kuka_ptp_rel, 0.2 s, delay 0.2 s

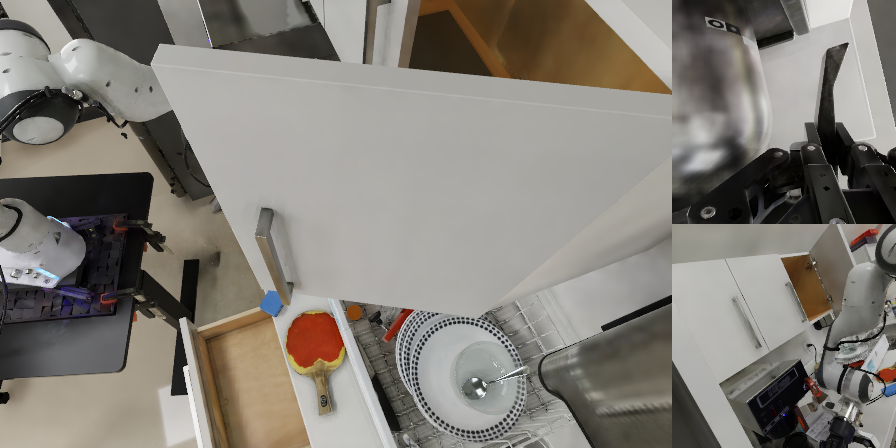R joints 11 34 13 -121 90 121 -141, 451 422 123, -13 93 -34, -97 -5 22, 16. Camera 706 -511 1120, 4 45 -89, 100 -8 0

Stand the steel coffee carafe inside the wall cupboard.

PTP_REL {A1 0.08, A2 -1.22, A3 0.05, A4 -0.75, A5 -0.29, A6 0.35, A7 0.83}
GRIP(0.4)
